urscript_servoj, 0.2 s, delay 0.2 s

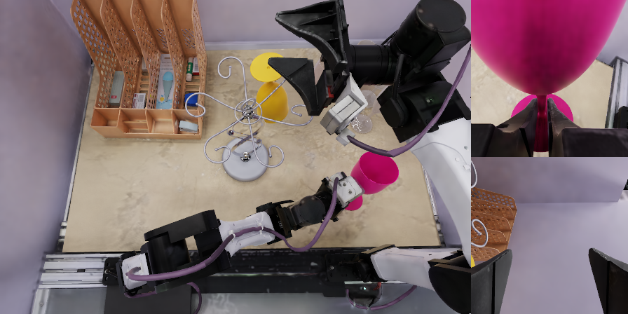R joints 17 89 93 -4 -71 -91, 360 -38 469, 3 100 -1, 1 1 100, 89. L joints -73 124 70 49 -6 -12, 186 -264 128, 39 -92 -10, -89 -40 21, 9. Camera 74 32 801, 31 1 -95, -2 -100 -1
servoj([0.2958, 1.5540, 1.6178, -0.0719, -1.2405, -1.5815]) # right
rq_move(0) # right
servoj([-1.2675, 2.1711, 1.2138, 0.8614, -0.1069, -0.2165]) # left
rq_move(229) # left

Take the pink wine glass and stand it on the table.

servoj([0.2744, 1.5481, 1.6133, -0.0741, -1.2417, -1.5731]) # right
servoj([-1.2192, 2.3610, 1.4004, 0.9604, -0.1193, -0.1122]) # left
rq_move(255) # left
